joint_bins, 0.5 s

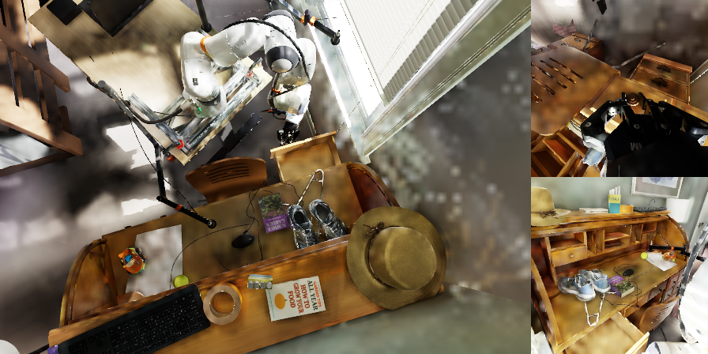R joints 52 57 -10 -124 -65 143 128, 364 139 55, 29 -64 -71, 43 75 -50, 34. Camera 615 -272 1642, -13 13 -98, 72 69 0

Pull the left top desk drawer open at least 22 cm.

134 126 135 125 134 123 134 0
